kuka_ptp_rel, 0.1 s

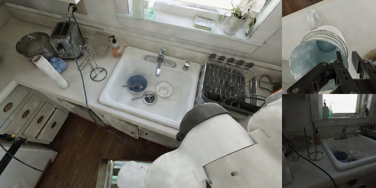R joints -31 18 -41 -104 9 121 -36, 230 -592 170, -6 -8 -100, 59 80 -9, 25. Camera 97 35 815, 45 2 -89, 4 -100 0

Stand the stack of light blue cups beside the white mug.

PTP_REL {A1 -0.15, A2 0.52, A3 0.01, A4 0.56, A5 0.08, A6 -0.50, A7 0.29}
GRIP(0.0)
